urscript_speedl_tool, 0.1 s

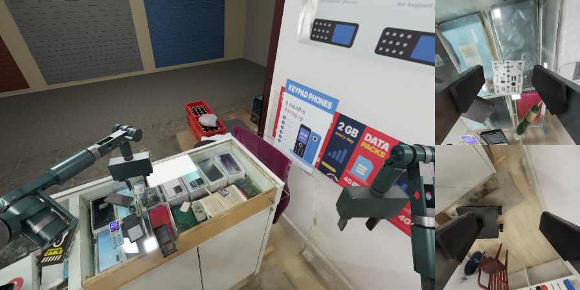R 429 592 364, 2 100 -2, 100 -2 -1, 80. L -344 678 607, 0 100 1, 95 0 30, 59. Base. Camera 694, 0 60 80, 100 0 0

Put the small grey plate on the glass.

speedl(in_tool([0.000, 0.000, 0.000, 0.00, 0.00, 0.00]), a=5) # right
rq_move(0) # right
speedl(in_tool([-0.020, 0.024, -0.117, 0.02, 0.01, 0.08]), a=5) # left
rq_move(66) # left
set_base([0.000, 0.000, 0.00])
